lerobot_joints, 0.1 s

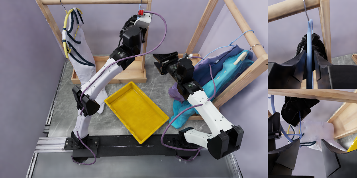R joints 20 66 59 -1 -2 80, 362 -129 368, 92 38 -13, -5 -21 -98, 55. L joints -46 119 136 -8 -36 18, 482 -27 488, 98 -15 12, -12 -97 -23, 22. Camera -176 7 952, 52 -2 -86, -2 -100 1
{"right_j1.pos": 19.8, "right_j2.pos": 65.8, "right_j3.pos": 59.0, "right_j4.pos": -1.2, "right_j5.pos": -1.9, "right_j6.pos": 79.8, "right_grip.pos": 63, "left_j1.pos": -46.4, "left_j2.pos": 119.4, "left_j3.pos": 135.7, "left_j4.pos": -8.4, "left_j5.pos": -36.4, "left_j6.pos": 18.0, "left_grip.pos": 25}

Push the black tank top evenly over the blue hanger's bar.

{"right_j1.pos": 19.8, "right_j2.pos": 65.8, "right_j3.pos": 59.0, "right_j4.pos": -1.2, "right_j5.pos": -1.9, "right_j6.pos": 79.8, "right_grip.pos": 64, "left_j1.pos": -46.4, "left_j2.pos": 119.0, "left_j3.pos": 135.0, "left_j4.pos": -5.1, "left_j5.pos": -36.5, "left_j6.pos": 17.8, "left_grip.pos": 31}
